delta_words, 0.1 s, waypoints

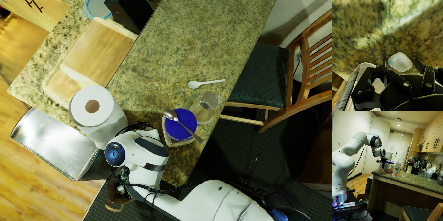R -63 989 166, 24 91 33, -81 0 58, 78. Camera 997, 0 97 26, 100 0 0

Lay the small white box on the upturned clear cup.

R right 1 up 3 near 1 tipaway 0 open 1
